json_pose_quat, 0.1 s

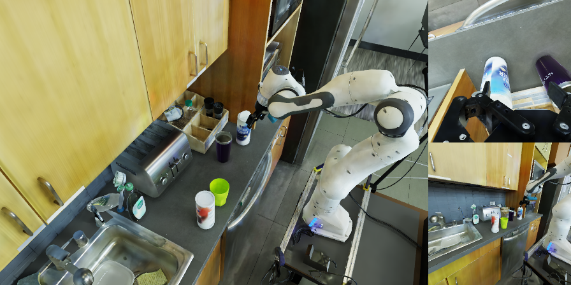R 418 -165 335, 26 -6 -96, 27 96 1, 86. Camera 80 853 1282, 34 -61 -72, -88 -48 0
{"arm": {"position": [0.418, -0.165, 0.335], "rotation": [0.133, 0.136, 0.982, -0.013], "gripper": 0.086}}

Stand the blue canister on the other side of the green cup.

{"arm": {"position": [0.439, -0.209, 0.335], "rotation": [0.130, 0.152, 0.980, -0.019]}}
